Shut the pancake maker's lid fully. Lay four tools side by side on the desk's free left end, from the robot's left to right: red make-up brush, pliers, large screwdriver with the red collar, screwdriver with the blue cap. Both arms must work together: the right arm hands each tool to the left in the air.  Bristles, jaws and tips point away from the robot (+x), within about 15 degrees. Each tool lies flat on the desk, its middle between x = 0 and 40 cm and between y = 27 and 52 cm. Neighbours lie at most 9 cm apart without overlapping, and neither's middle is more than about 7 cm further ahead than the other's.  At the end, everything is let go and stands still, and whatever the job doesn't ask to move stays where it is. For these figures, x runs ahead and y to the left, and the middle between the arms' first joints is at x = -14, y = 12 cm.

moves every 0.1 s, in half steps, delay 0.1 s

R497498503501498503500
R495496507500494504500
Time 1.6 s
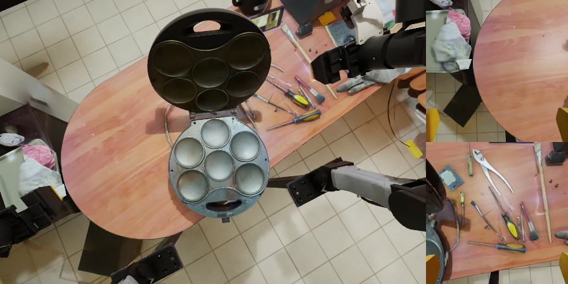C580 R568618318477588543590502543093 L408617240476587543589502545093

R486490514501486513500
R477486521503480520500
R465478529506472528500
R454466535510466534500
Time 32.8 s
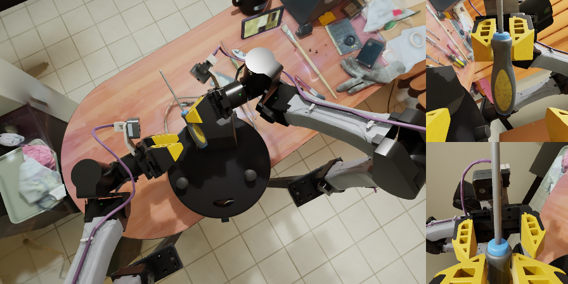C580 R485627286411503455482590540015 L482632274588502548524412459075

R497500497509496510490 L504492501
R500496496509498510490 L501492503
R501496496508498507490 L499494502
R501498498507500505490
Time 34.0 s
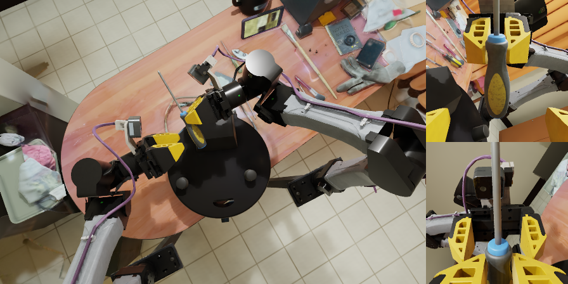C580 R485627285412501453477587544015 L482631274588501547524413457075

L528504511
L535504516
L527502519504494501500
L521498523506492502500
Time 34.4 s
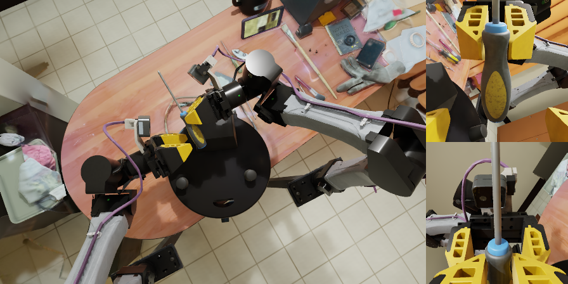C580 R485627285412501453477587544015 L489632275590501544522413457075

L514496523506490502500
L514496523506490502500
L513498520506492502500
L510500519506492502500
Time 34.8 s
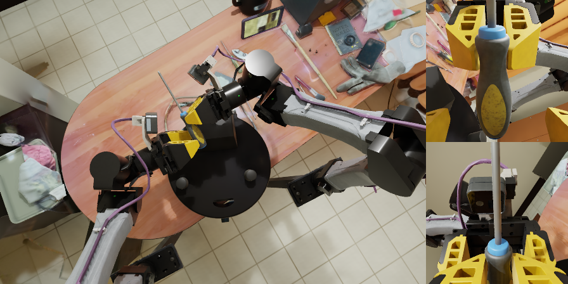C580 R485627285412501453478587544015 L492632276590501544522413457075

L510498519506492502500
L510498517506492502500
L509496516506492502500
L504498512506492502500
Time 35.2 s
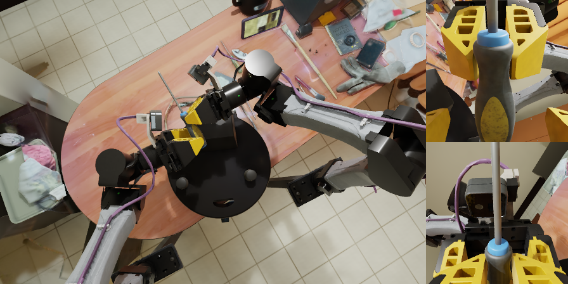C580 R485627285412501453478587544015 L494632277590501545523413457075

L497498512506492502500
L498500510506494502500
L498500510506494502500
L496498509506494502500
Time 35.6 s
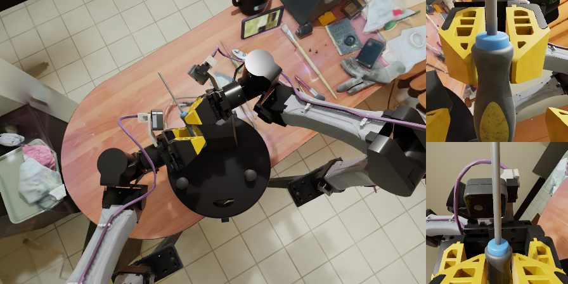C580 R485627285412501453478587544015 L494632278589501545523413457075

L497496507506494502500
L499496504506496502500
hold
hold
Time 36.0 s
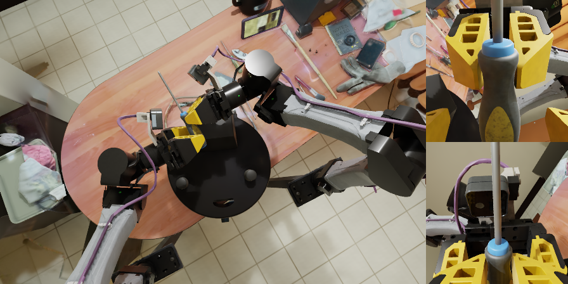C580 R485627285412501453478587544015 L493633279588501548525414456075

hold
L501496498
L501496498
L501496498
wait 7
L501498498501502498460
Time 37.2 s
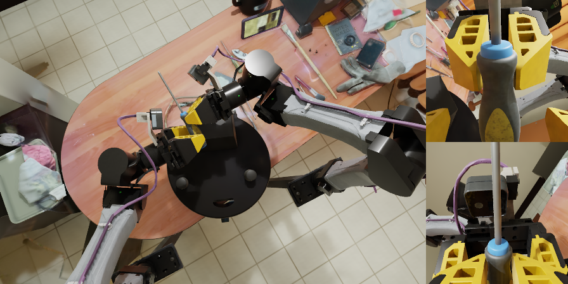C580 R485627285412501453478587544015 L493632279588501548525414456075

L501498498501502498460
L501498498501502498460
L501502498498500499464
L501502498496500499474
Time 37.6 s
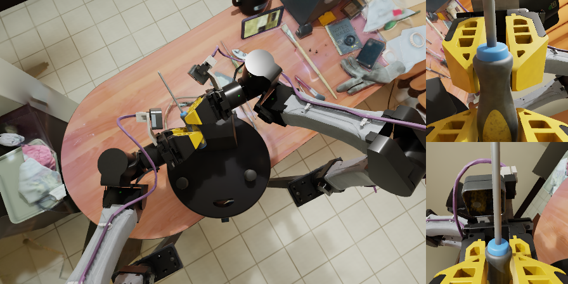C580 R485627285412501453478587544015 L493632279588501548525415455026

L501502498498500499475
L501502498498500499475
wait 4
R500500500499500502522
R500500500499500502522
R500500500499500502518
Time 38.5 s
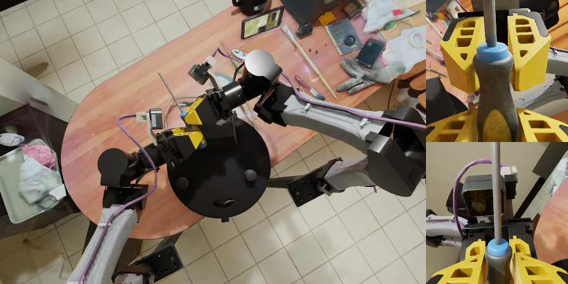C580 R485627285412501453478587543035 L494632279588501548525414455026

hold
hold
R500504500
R507506503 L491502496
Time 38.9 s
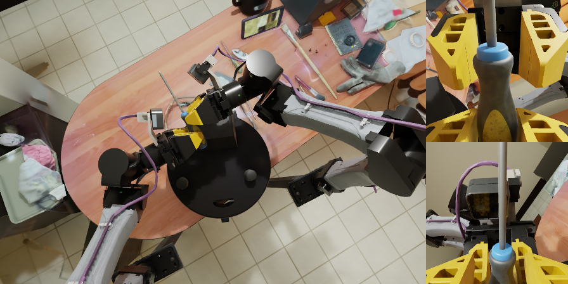C580 R485626285411500453477587544036 L494632279588501548525414455026

R514508508 L485502494
R530506516501502496500 L473502487497498501490
R543500522502506494500 L461500480
R564496530507512492500 L446500474495494502490
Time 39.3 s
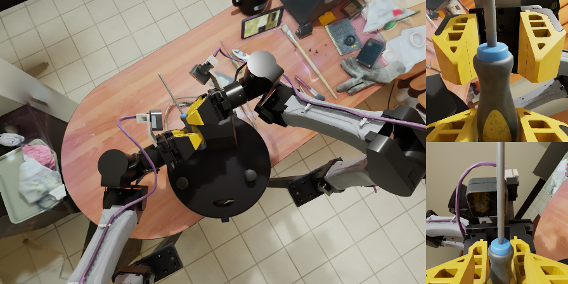C580 R487627287410501456479587544036 L491632278587501549525414456026

R574498530509514488500 L439506469488492504490
R577506529511518483500 L439518469480486507490
R578520527509520478500 L439528469475484509490
R578534525509524471500 L441540474470480512490
